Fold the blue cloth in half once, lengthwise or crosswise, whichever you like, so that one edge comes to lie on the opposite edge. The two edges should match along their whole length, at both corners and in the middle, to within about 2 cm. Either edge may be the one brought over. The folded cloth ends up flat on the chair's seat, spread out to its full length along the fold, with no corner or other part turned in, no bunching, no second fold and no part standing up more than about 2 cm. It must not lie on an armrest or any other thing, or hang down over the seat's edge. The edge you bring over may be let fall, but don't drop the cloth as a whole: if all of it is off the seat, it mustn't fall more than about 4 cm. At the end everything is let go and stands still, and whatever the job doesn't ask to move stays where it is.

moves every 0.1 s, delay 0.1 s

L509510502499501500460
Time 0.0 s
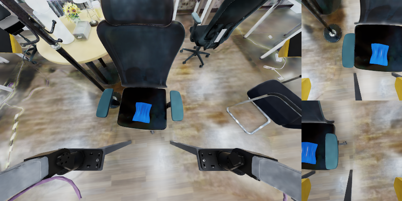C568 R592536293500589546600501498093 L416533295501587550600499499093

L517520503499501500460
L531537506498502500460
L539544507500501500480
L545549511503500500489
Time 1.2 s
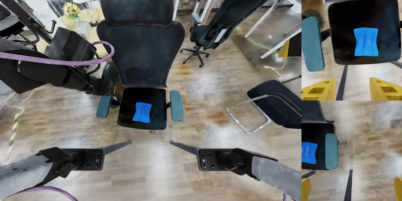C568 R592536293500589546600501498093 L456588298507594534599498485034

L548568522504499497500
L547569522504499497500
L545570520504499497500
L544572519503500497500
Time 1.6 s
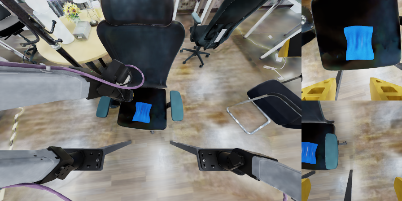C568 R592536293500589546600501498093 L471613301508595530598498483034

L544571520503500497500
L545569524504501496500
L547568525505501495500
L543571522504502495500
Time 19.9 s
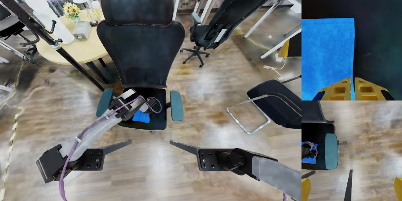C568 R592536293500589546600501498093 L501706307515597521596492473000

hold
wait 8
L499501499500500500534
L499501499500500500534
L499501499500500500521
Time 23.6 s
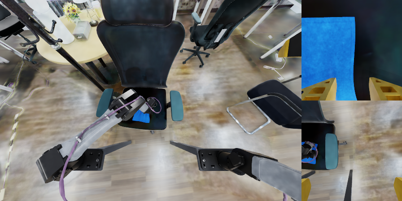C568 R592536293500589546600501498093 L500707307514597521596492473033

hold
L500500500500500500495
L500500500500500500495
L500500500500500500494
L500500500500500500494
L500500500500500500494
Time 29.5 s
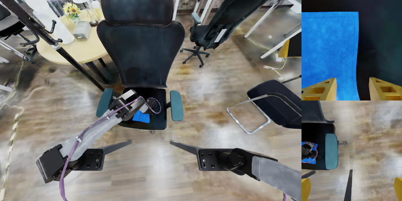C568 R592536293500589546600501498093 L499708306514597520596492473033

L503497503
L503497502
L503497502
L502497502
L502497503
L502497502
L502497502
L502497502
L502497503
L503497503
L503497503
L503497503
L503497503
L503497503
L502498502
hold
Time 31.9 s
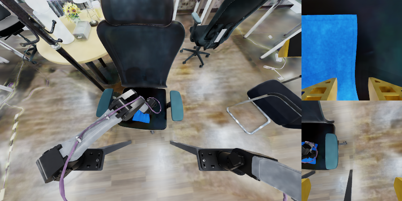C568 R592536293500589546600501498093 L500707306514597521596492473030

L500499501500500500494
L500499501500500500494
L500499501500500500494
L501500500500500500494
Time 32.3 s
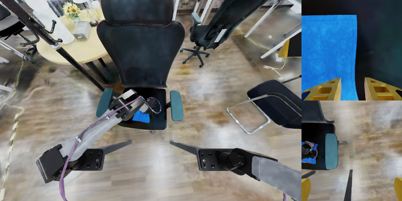C568 R592536293500589546600501498093 L500707306514597521596492473021

L500500500500500500494
L500500500499500500494
L500500500499500500494
L500500499500500500495
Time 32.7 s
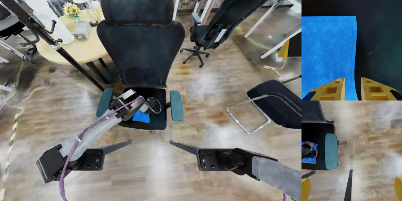C568 R592536293500589546600501498093 L500707306514597521596492473013

L500500499499501500495
L500500500499500500495
L500500500500500500495
hold
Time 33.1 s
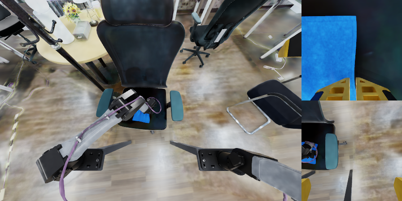C568 R592536293500589546600501498093 L500707306514597521596492473001

hold
hold
hold
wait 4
L500500500500500500534
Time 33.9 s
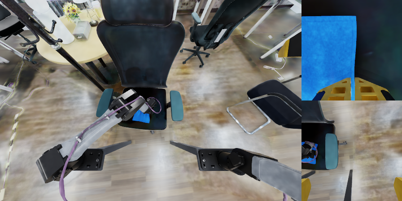C568 R592536293500589546600501498093 L500707306514597521596492473000

L500500500500500500534
L500500499500500500521
hold
hold
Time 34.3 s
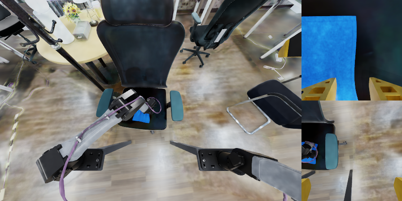C568 R592536293500589546600501498093 L500707306514597521596492473033

hold
L500501500
L500502500
L500502500
L500502500
L500502500
L500502500
L500502500
L499502500
L498503499
L498503498
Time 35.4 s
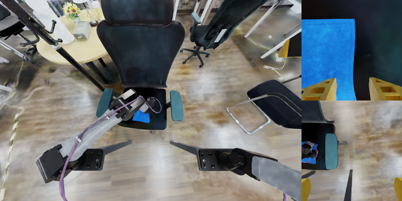C568 R592536293500589546600501498093 L501707307515597522596491473033

L498503498
L498503497
L497504497
L497504497
L497504497
L497504497
L497504496
L496504496
L496504496
L496504497
L497503497
L497503496
L497503496
L497503497
L496503497
L497503497
L497503497
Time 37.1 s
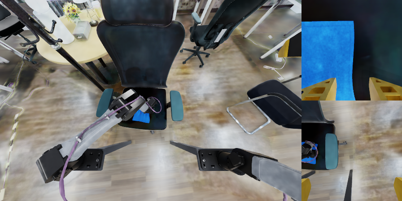C568 R592536293500589546600501498093 L501707307515596522596491473033

L498502498
L499501499
hold
hold
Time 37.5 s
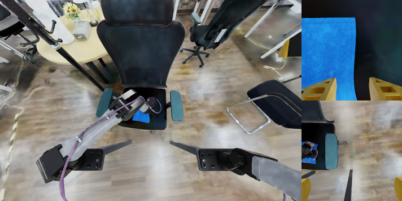C568 R592536293500589546600501498093 L501707307515597521596492473033

L499500499
hold
L499500499499500500495
L499501499499500500495
L500500499499500500494
L500500499500501500494
L500500499500501500494
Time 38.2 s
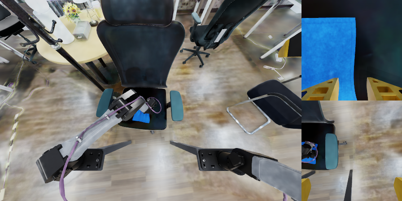C568 R592536293500589546600501498093 L501707307515597521596492473026

L500500500500500500494
L500500499500500500494
L500500499500500500494
L500500499500500500494
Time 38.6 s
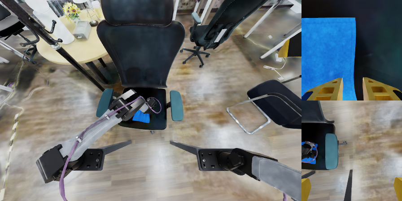C568 R592536293500589546600501498093 L501707307515597521596492473017

L499500499499500500494
L500500500500500500495
L500500500500500500495
L501500500500500500495
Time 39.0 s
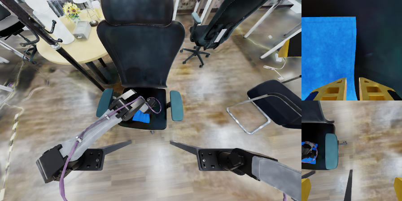C568 R592536293500589546600501498093 L500707307515597521596492473009

L500500500500500500495
L500500500500500500495
L500500500500500500495
L500500500500500500507
hold
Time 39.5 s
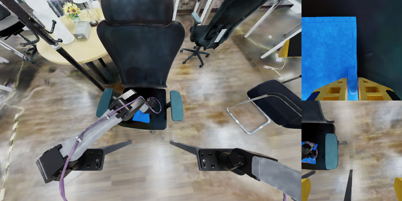C568 R592536293500589546600501498093 L500707307515597521596492473008

hold
hold
L498495503503499503500
L495491505506498506500
L493481507510496509500
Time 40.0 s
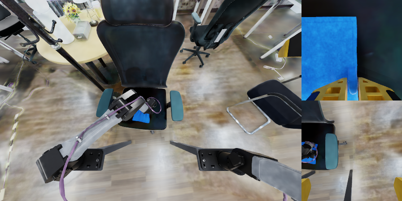C568 R592536293500589546600501498093 L499708306513597521596493473008

L496469510513495511500
L504454515517494510500
L514441525520493507500
L521437532520492501500
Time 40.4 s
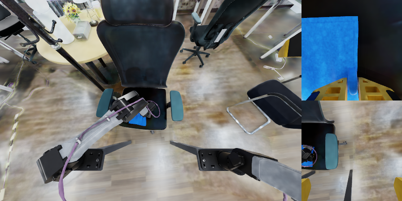C568 R592536293500589546600501498093 L492706300498597524596508474008

L523440535519491496500
L521449534515493487500
L519456533512495480500
L513463530508497471500
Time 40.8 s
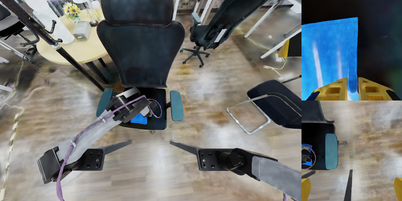C568 R592536293500589546600501498093 L493695302497594533597511479008

L511466531505499463500
L507469530503500457500
L508470529502502454500
L510473527503504452500
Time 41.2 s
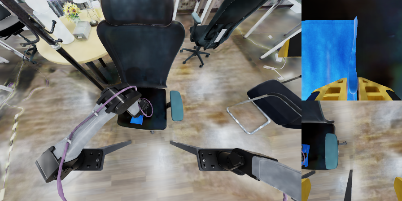C568 R592536293500589546600501498093 L484694302517594530598486487008

L508478525503505452500
L499491518503505456500
L490503507500504460500
L489509507501504467500
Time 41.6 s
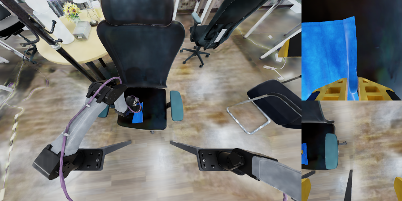C568 R592536293500589546600501498093 L478694307551581528586449494008

L492507513504504473500
L497504518507504481500
L498503518508504488500
L498501516508504494500
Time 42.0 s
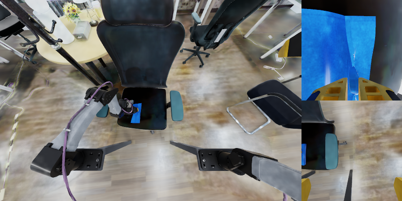C568 R592536293500589546600501498093 L471702306566571527573432500008

L496501515507503498500
L495499514506502499500
L495499513505502499500
L498498510504502499500
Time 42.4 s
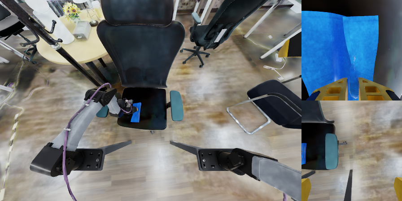C568 R592536293500589546600501498093 L469704308566569529573431498008

L500497509504502499500
L502496508504502498500
L502496508504502498500
L502496509504502498500
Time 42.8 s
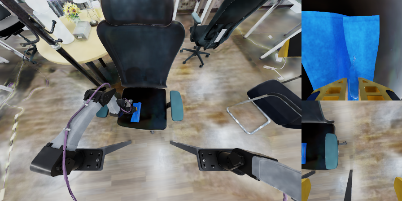C568 R592536293500589546600501498093 L468704309566570529573432498008

L502496509504502498500
L502496508504502498500
L502496505503501498500
L501497502
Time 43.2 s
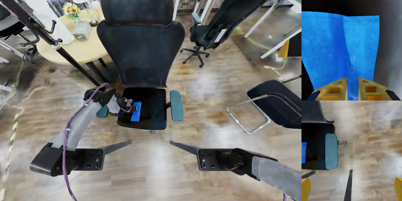C568 R592536293500589546600501498093 L468704310567568530572431496007

L501498501
L501498501
L501498501
L501498502
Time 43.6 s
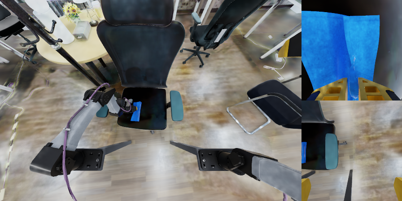C568 R592536293500589546600501498093 L468704311567568529572431495007

L501499501
hold
hold
hold
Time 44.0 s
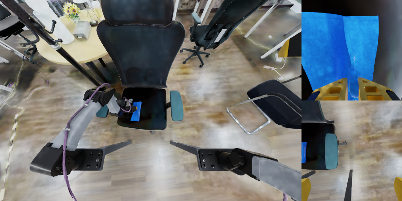C568 R592536293500589546600501498093 L469704311568567530571430494007

hold
L498501500500500502500
L495502500500501504500
L491502500500501506500
L487502501500500508500
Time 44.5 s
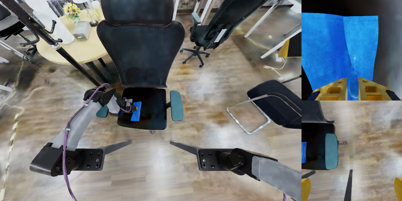C568 R592536293500589546600501498093 L469703311568567530572431493007

L483502501499499509500
L481502502499498510500
L482500504499498511500
L484498507499499511500
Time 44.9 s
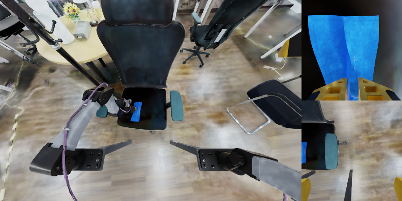C568 R592536293500589546600501498093 L465705310565569531575434492007

L487495509499499509500
L489493514500499508500
L492491516501498506500
L494491516501498505500
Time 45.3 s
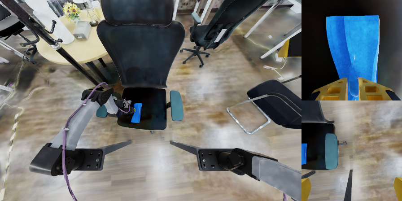C568 R592536293500589546600501498093 L463706308561573529578438492007

L495490515501498504500
L495490515501498504500
L495490515501498504500
L495490515501498504500
